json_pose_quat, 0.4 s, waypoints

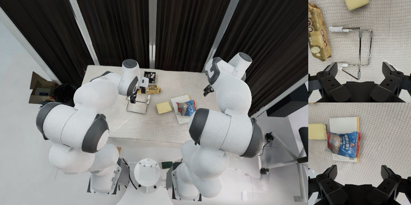R 453 -367 230, -7 20 -98, 32 -92 -21, 85. L 432 107 173, 0 0 -100, -100 7 0, 85. Camera -122 -34 1190, 45 1 -89, 7 -100 2
{"right": {"position": [0.453, -0.367, 0.230], "rotation": [0.106, -0.980, -0.166, 0.018], "gripper": 0.085}, "left": {"position": [0.432, 0.107, 0.173], "rotation": [0.001, 0.683, -0.730, 0.001], "gripper": 0.085}}

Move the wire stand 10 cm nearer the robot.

{"left": {"position": [0.432, 0.106, 0.147], "rotation": [0.003, 0.673, -0.740, 0.001], "gripper": 0.041}}
